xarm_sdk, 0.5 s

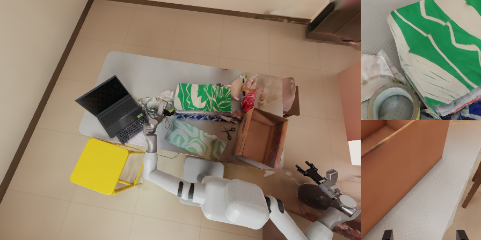R 262 -553 211, 72 38 -57, 47 -88 0, 70. L 528 438 173, 73 -29 -62, -34 -94 4, 70. Camera 149 284 1251, 27 5 -96, 16 -99 0
right.set_servo_cartesian([262.3, -553.3, 210.8, 179.5, -54.9, 28.2])
right.set_gripper_position(850)
left.set_servo_cartesian([527.6, 437.6, 172.5, 176.1, -51.8, -17.0])
left.set_gripper_position(850)

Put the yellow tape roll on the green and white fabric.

left.set_servo_cartesian([553.6, 501.2, 104.9, 178.2, -41.9, -7.9])
